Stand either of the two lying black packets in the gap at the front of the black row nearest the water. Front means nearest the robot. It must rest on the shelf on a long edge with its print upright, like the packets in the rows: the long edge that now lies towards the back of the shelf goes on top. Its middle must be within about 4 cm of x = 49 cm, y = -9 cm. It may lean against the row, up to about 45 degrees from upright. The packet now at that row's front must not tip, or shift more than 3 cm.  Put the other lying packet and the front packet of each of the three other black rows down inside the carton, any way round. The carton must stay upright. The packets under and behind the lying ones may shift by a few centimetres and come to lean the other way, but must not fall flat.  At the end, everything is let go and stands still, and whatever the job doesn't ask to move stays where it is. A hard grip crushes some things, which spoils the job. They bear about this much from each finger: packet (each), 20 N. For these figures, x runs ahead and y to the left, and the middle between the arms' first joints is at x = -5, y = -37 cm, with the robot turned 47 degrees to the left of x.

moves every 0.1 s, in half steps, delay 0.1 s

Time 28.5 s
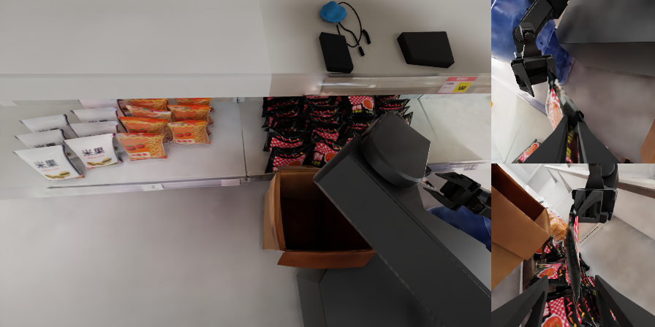C568 R655646298405492532528428563049e717650209 L629636299570557457428554456009e551561276

hold
R492500503
R481498506
R465496509
R451494509
R439492508499498506500
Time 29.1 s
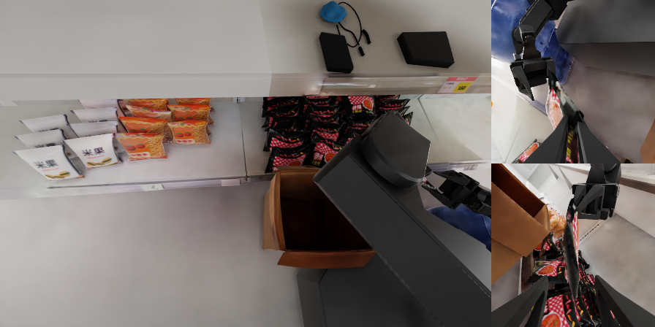C568 R652647300406494533526427563049e715650211 L629636299570557457428554456009e551561276

R439490508499498508500
R451492507
R459494504
R472496501500498502495
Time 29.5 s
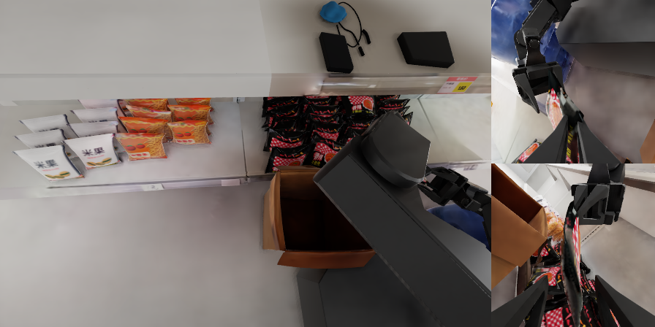C568 R645646302406492532528428563049e710651213 L629636299570557457428554456009e551561276

R480496498500498502495
R484494497500498504493
R484494497500498504493
R484496497500498504493
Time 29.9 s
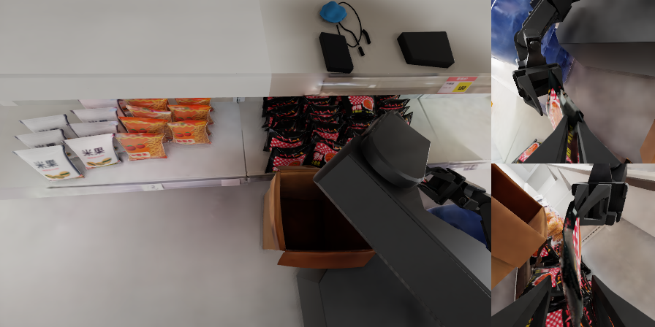C568 R644646303406493532527427563039e710651214 L629636299570557457428554456009e551561276

R484496497500498504493
R488496497500500502493
R494496497500500502493
R496496498500500502493
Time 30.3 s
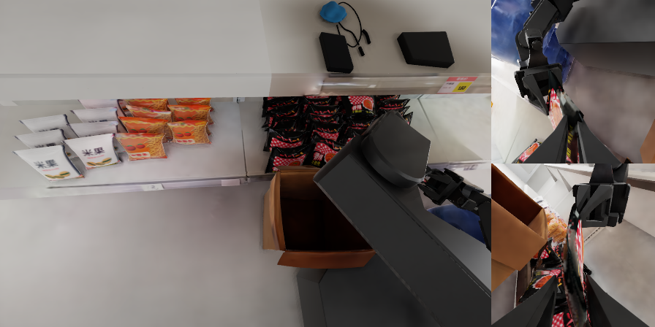C568 R643646302406492532528428564029e709651214 L629636299570557457428554456009e551561276

R498496498500500500493
R498496498500500500493
R498496500502500502493
R498498500500500502493
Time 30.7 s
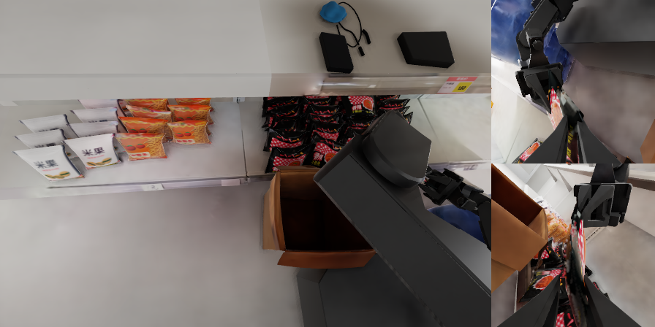C568 R643646302406492532528428564024e709651214 L629636299570557457428554456009e551561276

R498498500500500500495
R498498500500500500507
hold
hold
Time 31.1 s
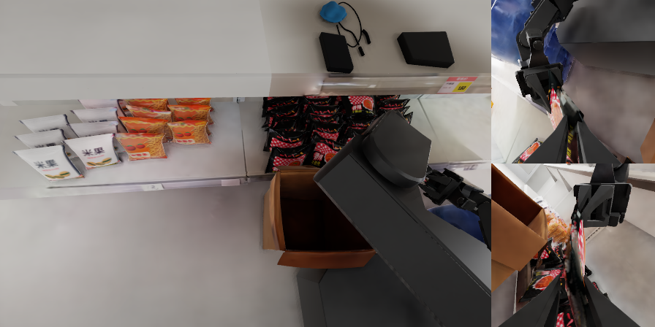C568 R643646302406492532528428564023e709651214 L629636299570557457428554456009e551561276

hold
hold
L500502500500500500537
L500502500500500500537
L500502500500500500523
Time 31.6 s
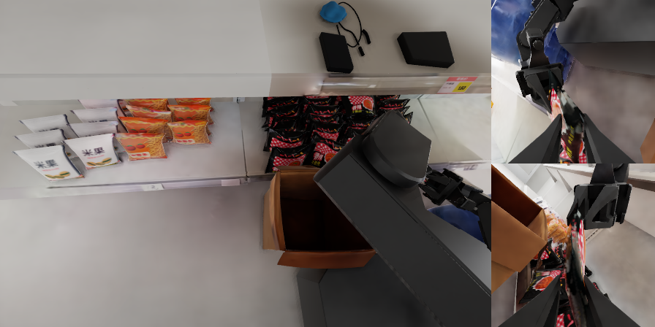C568 R642646302406491532528429564023e708651214 L629636299570557457428554456041e551561276

R506502501
R506502501
R506502501
hold
L487492507500496500500
L475484512500490500500
L451474526508478499500
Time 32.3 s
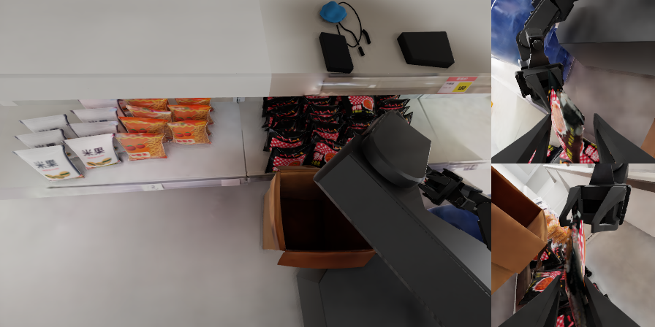C568 R642646302406491532528429564023e708651214 L628636299570557457428554455044e549560274

L430466536516470498500
R508504503498502504500 L429474550541466496500
R512508503495506506500 L453488554561470496500
R521520508487512513500e500502482 L466496537561476494500
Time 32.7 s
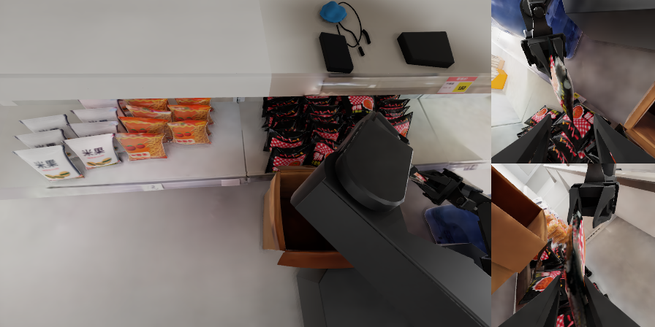C568 R643645303406490533529429564023e708651213 L616634310575565491438566458044e538560266

R529528513482516520500e494502475 L467506529557476493500
R531550509478518518500 L457510530553472497500
R533554509474520520500 L454506536551468497500
R524544506476518522500 L449506533534464499519
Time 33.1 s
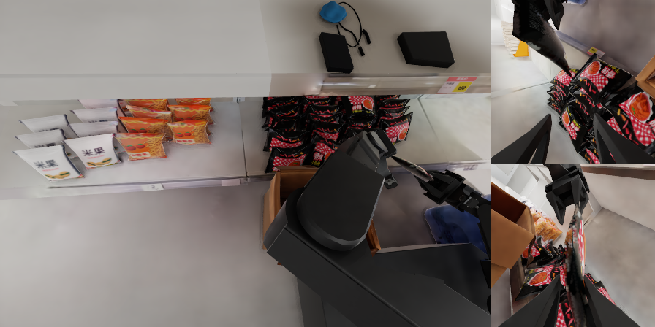C568 R651650306412483545545440566023e707652210 L610637318574559534445581479044e530565257

R517536508480516522500 L439512530518458502519
R512530503484512517500e495500486 L428508536502450502510
R506526501487508511500e505500488 L424510535488442503500
R497524492492500503500 L418512535483440506500
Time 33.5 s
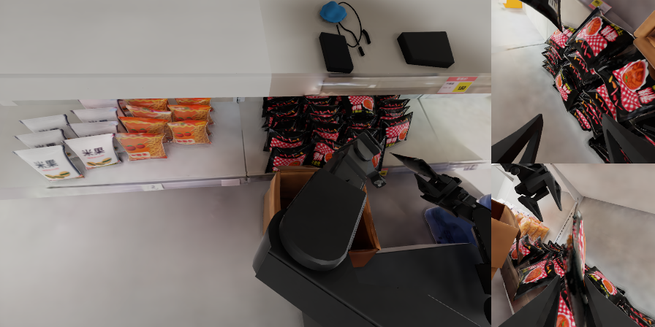C568 R653652308419478554557451566023e704652208 L597642325554561559452579462063e526568253

R503518494 L419512533478440504500
R501514494 L412514536476438504500
R503514494 L408512544477436506500
R503514494e520498498 L404516543477438508500
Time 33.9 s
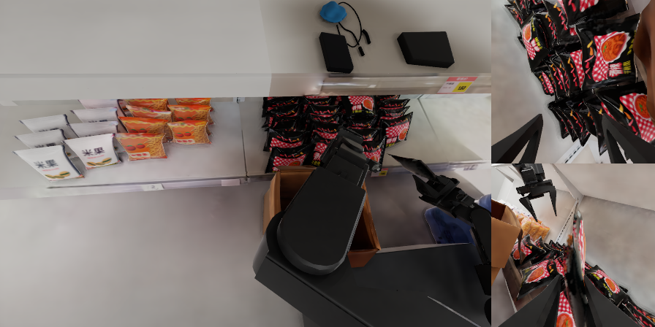C568 R653653308419478554557452566023e705652207 L580647330523575562475566429063e527569253

R503514494e524498498 L414522542473442506500
R499516492 L411538532465450509500
R496508498 L397550525457458512500
R496500502 L386560517451462513500
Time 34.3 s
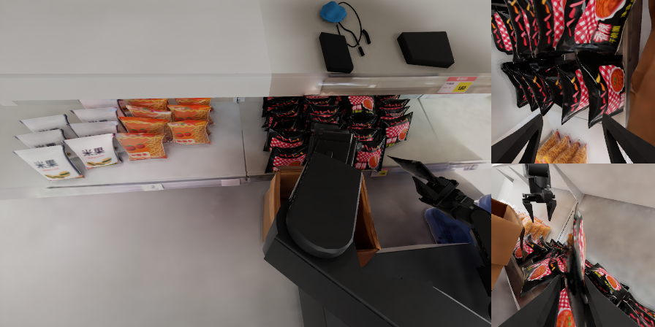C568 R654655307419479555557453567023e708652207 L566657331500591541499541409063e533570260

L376564517448466515500
L405562509459474512500
R498496500e516498505 L431560506471480509500
Re518498506 L460546498484488504500
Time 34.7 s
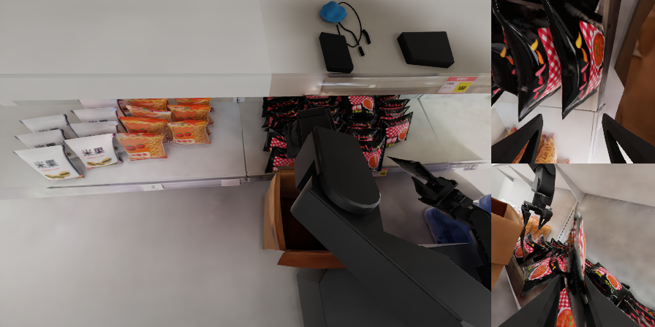C568 R653654308420478555559454566023e708652207 L552670332492599510510511401063e545573270

R502506498 L470536493491492505500
R506504501 L478512496496494502500
L478500500500494504500
L490496501
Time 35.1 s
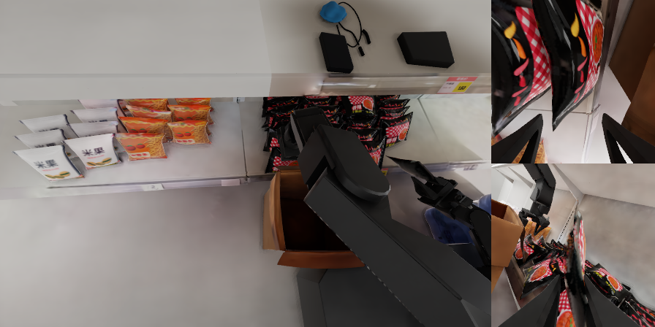C568 R653655307419478555558454567023e709651207 L549675331489599506513507401063e552577274

L494498499
L494498499
L494498499
L494498499
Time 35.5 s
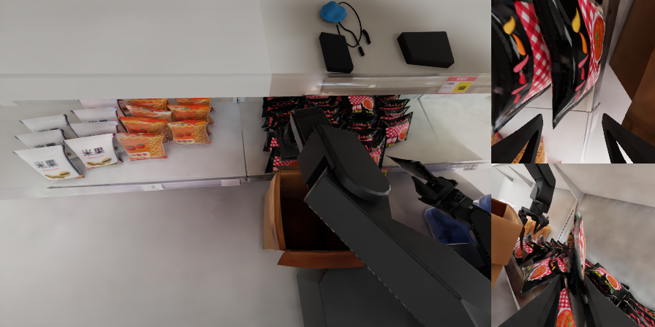C568 R654655307419479555558453567023e710651207 L549675331489599506513507401063e552577274

L496498502
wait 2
R502496504e500500502
R506490517502506502500e499500506
R515480536504516502500e497500514
R521474552506522505500e494500520
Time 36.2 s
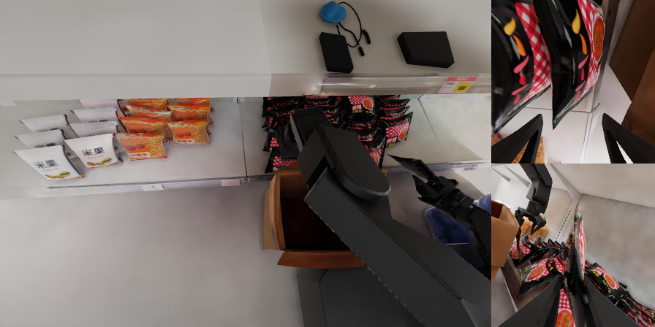C568 R655654310423478559562454563023e710651208 L549675331489599506513507401063e552577274

R528462567507526509500e491500529
R534452584505534511500e486500539
R548442593505540513500e484500543
R558442592502544516500e482498545
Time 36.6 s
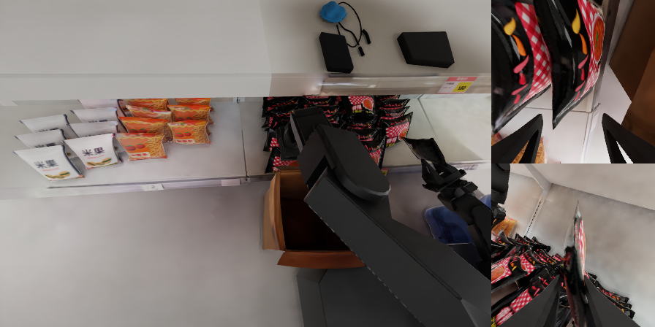C568 R665647324441472576578456544023e709651213 L549675331489599506513507401063e552577274

R570444595498548522500e477498548
R578448594495550528500e473496552
R588454589491554533500e471494556
R595468581485554537500e473492556
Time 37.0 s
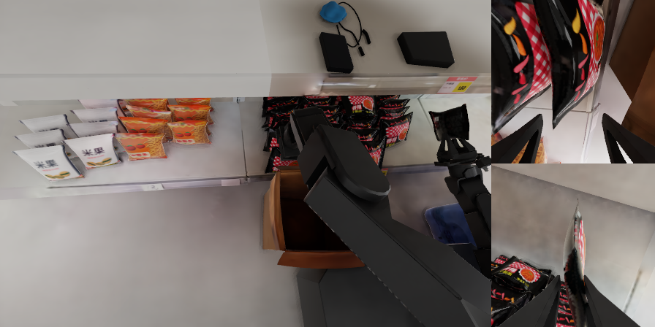C568 R684638343481471594596474511023e707650221 L549675331489599506513507401063e552577274

R594484569480552542500e471490556
R591502557475548548500e471488558
R582516546473546554500e471486558
R569534535469544557500e471484558
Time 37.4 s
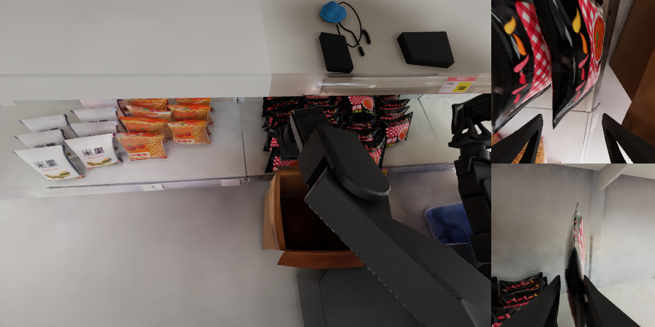C568 R708640354527492596596506473023e703648232 L549675331489599506513507401063e552577274

R546544526468536561500e471482558
R521554516466532565500e471480556
R499560508464528565500e471480554
R474558504468522565500e471478552
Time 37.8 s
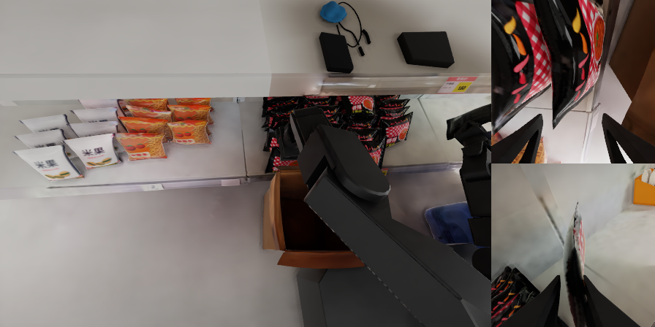C568 R717655355545537581574535443023e700645242 L549675331489599506513507401063e552577274

R450552499468518565500e471478550
R434546496468512565500e474476546
R422534497472510562500e474476544
R416520494475508558500e474478540
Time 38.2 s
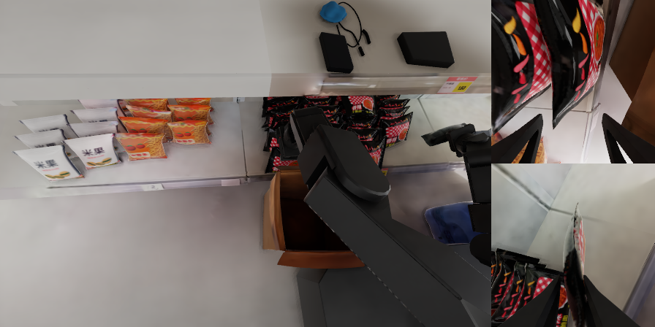C568 R708668351527574562546547424023e697641250 L549675331489599506513507401063e552577274

R408512493477504554500e477478536
R414502494482502546500e479480532
R422494497484500541500e479482528
R432488498487500533500e482484524
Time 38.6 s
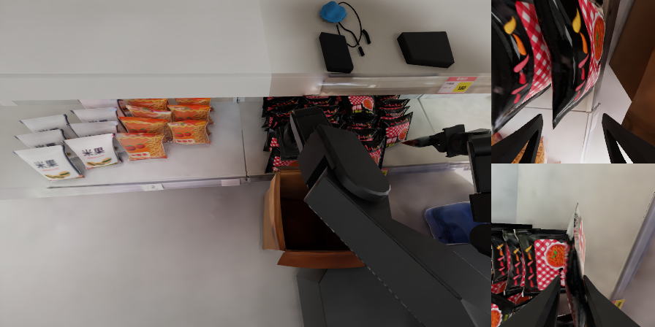C568 R693671347500588547527546415023e695638255 L548675331489599506513507401063e552577274

R443486503492500525500e482486520
R459486506497500516500e485490513
R473490506499500508500e485494509
R479490506
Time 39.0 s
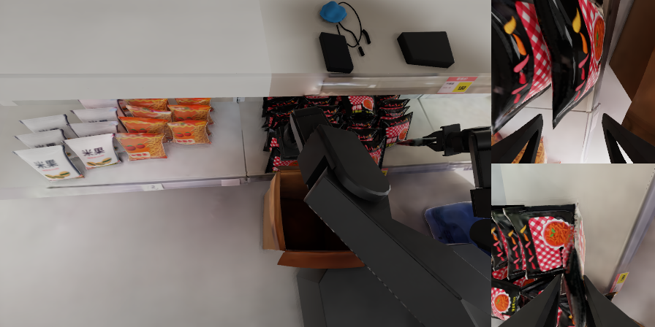C568 R688671347491590543521544413023e694637258 L548675331489599506513507401063e552577274

R481490508
R481490508
R479490506
R479490508
R485492507
R496496504
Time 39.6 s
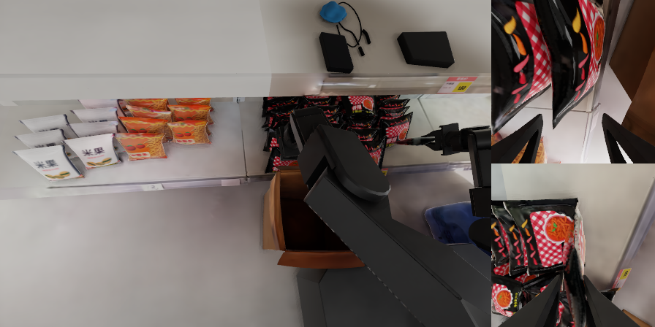C568 R685670347489589543521545413023e693636258 L548675331489599506513507401063e552577274

hold
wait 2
R500508502494496497500
R498518504488490495500
R499532508479482490500
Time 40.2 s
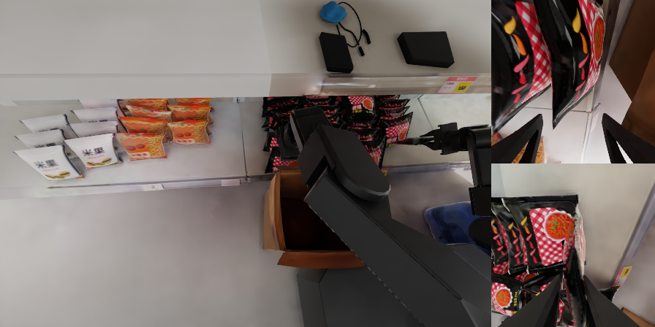C568 R682671348487591540523542412023e694634261 L548675331489599506513507401063e552577274

R511544507473480485500
R523546508475484484500
R520546504479488488500
R514542499487494493500
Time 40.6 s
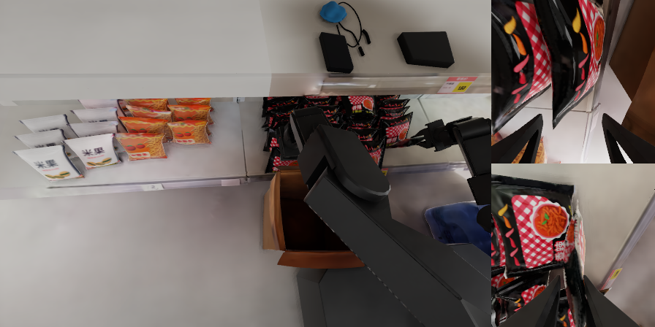C568 R681678350490597524537526411023e696629268 L548675331489599506513507401063e552577274

R516536498494500495500
R512530497
R508526499
R506518501
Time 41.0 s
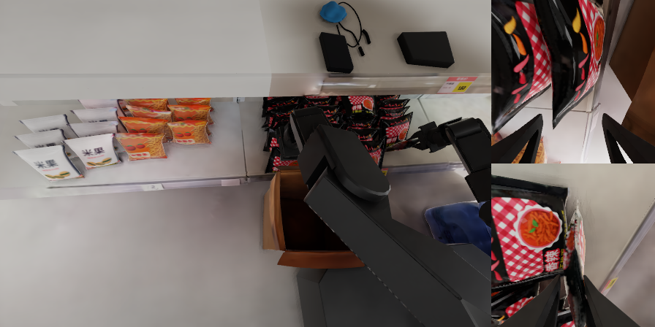C568 R683684350492597522538523411023e696627270 L548675331489599506513507401063e552577274

R504512500
R504510496
R505510494e514500501
R500508504500500502517e511494507
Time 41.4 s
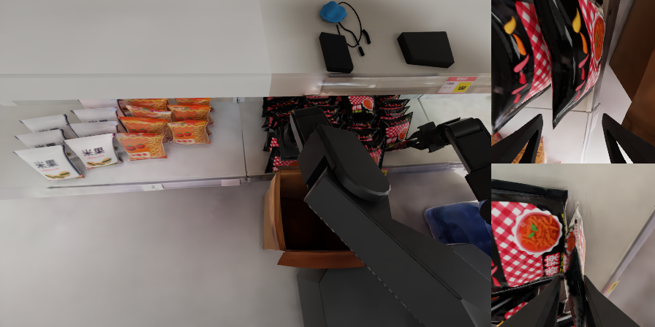C568 R681684351490597523537525410023e696626271 L548675331489599506513507401063e552577274

R507506515502498498517
R508502521504500500511
R504500522
R500504518502502502500
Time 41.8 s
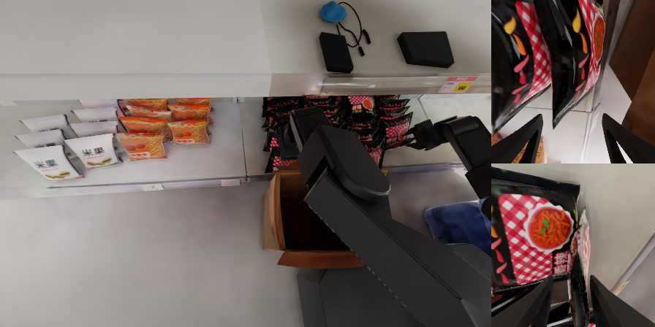C568 R681684355491596526539527412039e696624274 L548675331489599506513507401063e552577274

R496504518502502504500
R501496506
R502486496
R506464499
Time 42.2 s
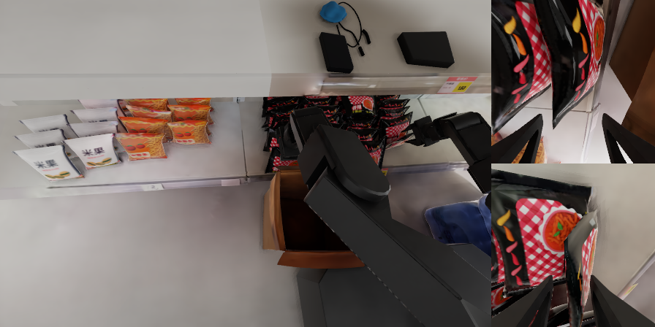C568 R680683356488596525537527411039e696622275 L548675331489599506513507401063e552577274

R510444503506500499500
R517432490520500502500
R527436468530500507500e547570430
R541446452531502507500e558578415
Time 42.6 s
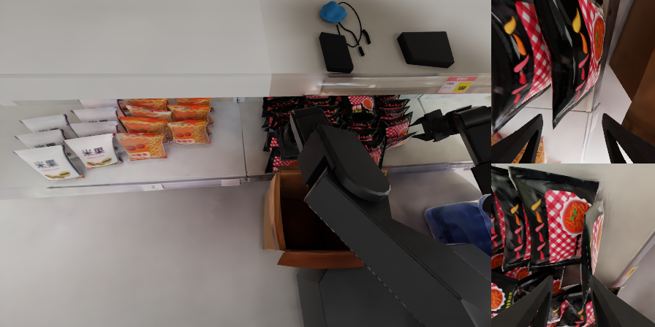C568 R678670354483593533536537414039e698626271 L548675331489599506513507401063e552577274

R552436457534502505500
R534436475530500505500
R518452484522500502500
R515476491510500499500
